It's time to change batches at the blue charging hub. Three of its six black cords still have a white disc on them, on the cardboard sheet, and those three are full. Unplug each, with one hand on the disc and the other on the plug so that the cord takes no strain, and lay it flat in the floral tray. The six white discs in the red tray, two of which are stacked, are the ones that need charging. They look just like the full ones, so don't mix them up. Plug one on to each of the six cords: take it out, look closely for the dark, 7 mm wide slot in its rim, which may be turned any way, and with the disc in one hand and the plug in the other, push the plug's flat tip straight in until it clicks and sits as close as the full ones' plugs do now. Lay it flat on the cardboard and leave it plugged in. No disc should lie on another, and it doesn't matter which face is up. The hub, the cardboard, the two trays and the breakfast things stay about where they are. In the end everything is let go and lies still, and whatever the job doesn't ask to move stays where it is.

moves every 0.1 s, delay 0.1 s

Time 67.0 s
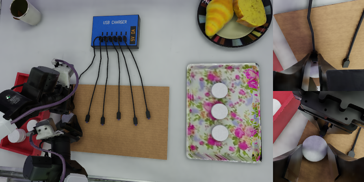C577 R401671251474538589596499529049 L405673261503598520598501481012

R497499497 L499495501
R497499497 L498496498500500499490
R498499498 L498496497
R498499498 L498497495499500500490
R498499498 L498497496
R498499498 L499497496
R498499499 L499497497
R499499499 L499497497
L499497497
L499497497
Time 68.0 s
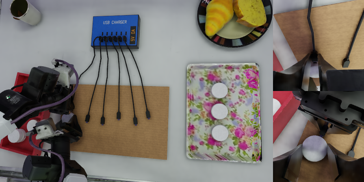C577 R401671251474539589596498529049 L405673261503598520598501481012

L499497497
L499497497
L499497497
L499497497
L499497498
L499497498
L500498499
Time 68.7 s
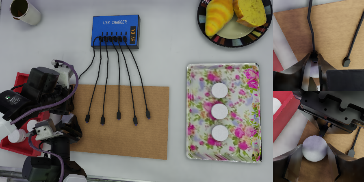C577 R401671250474539589596498529049 L404673261503598520598501481012

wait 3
R501499504 L499501496498501500490
R503499507501501501490 L499501494497501500490
R503499507 L499501493497501501490
R503498507501502501490 L498502491496501501490
R505498509 L497503488495501501490
R505498509 L497503488495501501490
R506497511501503501490 L497504486494501502490
R507497513502504501490 L496505484493501502490
R507497513502504501490 L496505484493501502490
R507497514502504501490 L496505484493501502490
R507497514502504501490 L496505484493501502490
R507497514501504501490 L496505484494501502490
R507497514501504501490 L496505485494501502490
R507497513502504501490 L496504485494501502490
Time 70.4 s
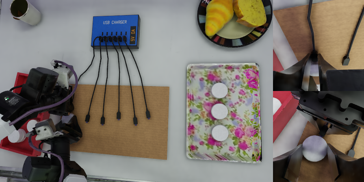C577 R401671250474539589596498529049 L404673260504598519598500481012

R507497513502504501490 L497504487494501502490
R507497513502503501490 L497504490495501502490
R507497512502503501490 L497504491496501502490
R506497512502503501490 L497504491496501502490
R507497512502503500490 L498504491496501502490
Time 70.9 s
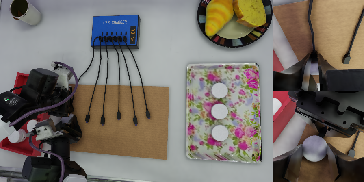C577 R401671250474538589596498529049 L404673259503598518598500481012

R507497512501503500490 L498504491496501502490
R507497512501503500490 L498504491496501502490
R507497512502503500490 L498504491496500501490
R507497512502503500490 L498504491496500501490
R507497512502503500490 L498504491496501501490
R507497512501503500490 L498504491496501501490
R503498507501502500490 L498502497498500501490
R501499503500500500490 L498501502500500500490
R500499502 L499501503
R499499500 L499500506502499500490
R498499499500499500490 L500499509503499499490
R497500497 L501498512504499499490
R497500497 L501498512504499499490
R498500497 L501497513505499499490
R498499498 L501496514505499499490
R498499498 L501497512504499499490
R498499497 L500497510503499499490
R498499498 L500498509
R498499498 L500499508502500499490
R498499498 L500499508
R498499498 L500499508
R498499498 L500499508
R498499498 L500499508
R498499498 L500499508
R498499498 L501499508
R498499498 L502499507
R498499498 L502499507
R498499498 L502499507
R498499498 L502499507
R498499498 L501499507
R498499498 L501499507
R498499498 L501499506
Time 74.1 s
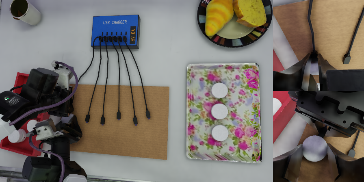C577 R401671250474538589596498529049 L404673259504598517598500480012

R498500498 L501498506503499500490
R499499499 L501499506
R499499499 L501499506
L502499506
R499500499500499500518 L502499506503499500525
R499500499500499501518 L502499506502499500525
R499499499500499501516 L502499506502499500522
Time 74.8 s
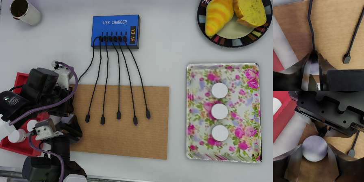C577 R401672250474539589596497529064 L404673258503599516598500480034

R498499499 L503498508503499499500
R498499499 L503497508504500499500
R498500499 L503497508504500499500
R498499499 L503497507504500499500
R499499499 L502496507504500499500
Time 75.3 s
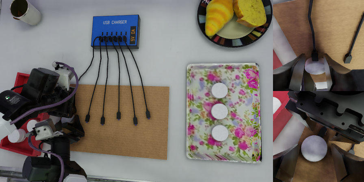C577 R401671250474539589596497529065 L404673259503599516598501480036

R500499499 L502495506503499499500
R502497498500500500500 L501493504503499499500
R503495498 L500491502503499499500
R504488496500501499500 L499483500504498498500
R506480496500502500500 L498475500505496497500
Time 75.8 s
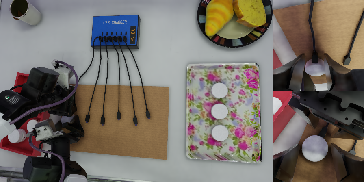C577 R401672250473538588596498529065 L404673260503598518598501481036

R515473489500504501500 L492466499506486497500
R523466482501506503500 L485461497506476498500
R538464467501508505500 L471462498504460499500
R548464456502509507500 L461464500502448499500
R555470450502508506500 L452471503502439499500
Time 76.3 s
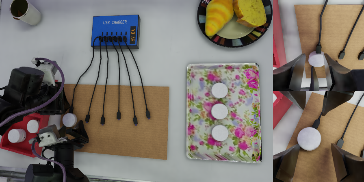C577 R410667241476540588596498527065 L399661263500596527600498509036

R556476451503507504500 L447477503503434499500
R542481464503506503500 L446484500503432500500
R530485475502504502500 L446488499503432500500
R516488489502504502500 L447491499503432500500
R511490496502503501500 L447494498503433501500
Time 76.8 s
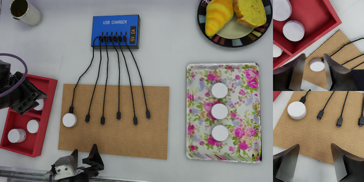C577 R423663226476540589596500527065 L380656268481595523562494578036

R507489499503503501500 L450498497502438501500
R506488500503503501500 L454504496501442502500
R505488500503503501500 L460511494499450501500
R505488500503503501500 L465514493497457501500
R505488500503502501500 L470515493497465501500
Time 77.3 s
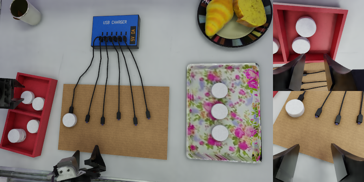C577 R424663226477540589597499526065 L364656271470595512500488599036

R504488500502502502500 L474514494497472502500
R503491500 L482514492495482502500
R502496501 L488514490494490502500
R502501500 L493511489493495501500
R501504500 L495508488494498501500
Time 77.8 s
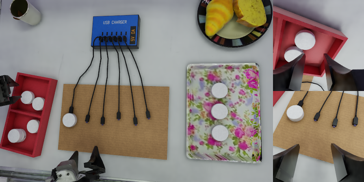C577 R425660226477537590597501524065 L358660272468595505478488597036

R500503499 L495506488494498501500
R500503499 L495505489495498501500
R500503499 L496505488495499501500
R500503500 L496505488495499502500
R500502500 L497505489495499501500
R499502500 L498505489495499501500
R499501500 L498504491496499501500
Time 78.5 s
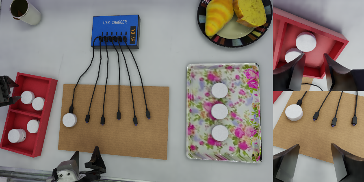C577 R425660226478537590597500524065 L357660271467595503477489597036

L499504493497500501500
L500503496
L500503497
L501502498
hold
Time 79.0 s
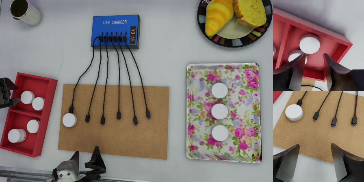C577 R425660226478537590597500524065 L356661270466594500476491597036

hold
hold
hold
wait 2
L502502500500500500523
L503504499500501499523
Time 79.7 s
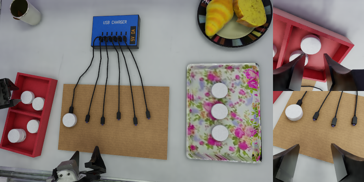C577 R425660226478537590597500524065 L356661269466594500476492597041

L503508498499501499516
L502510498499500499500
L502512501499500499500
L502515503498500499500
L502517505
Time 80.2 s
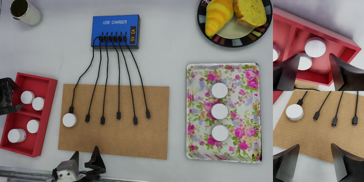C577 R425660225477537590597501524065 L357665267467594496476496597058

L501516505498500499500
L501513506
L501508506
L501507507501500500500
L501507506500500500500
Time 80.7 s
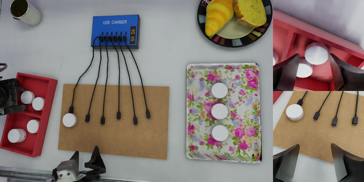C577 R425660225477537590597501524065 L357670267467594492476500597058

L501509505
L501507504
L501504505501500500500
L501502505
L501502505
